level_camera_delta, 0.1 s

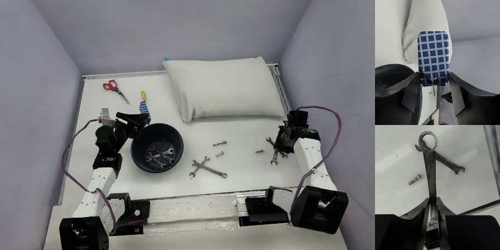R 393 871 348, 14 93 35, 92 1 -40, 13. L -188 758 433, 35 18 92, 29 -95 8, 52. Camera 969, -1 88 47, 100 1 0

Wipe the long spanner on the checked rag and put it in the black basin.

R477469491498485501487 L532518480493511500459
